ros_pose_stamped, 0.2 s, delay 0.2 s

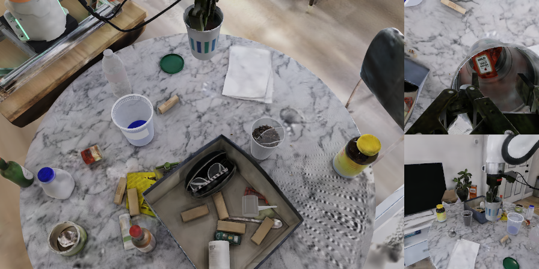R 530 190 317, 1 1 -100, -32 95 0, 50. Camera 914 -271 897, -29 34 -89, 76 65 0
pose: {position: {x: 0.5298, y: 0.1901, z: 0.3173}, orientation: {x: -0.162, y: 0.987, z: 0.002, w: 0.006}}
gripper: {position: 0.0503}

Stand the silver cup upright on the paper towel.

pose: {position: {x: 0.5513, y: 0.2576, z: 0.3014}, orientation: {x: -0.049, y: 0.999, z: -0.002, w: -0.002}}
gripper: {position: 0.0506}
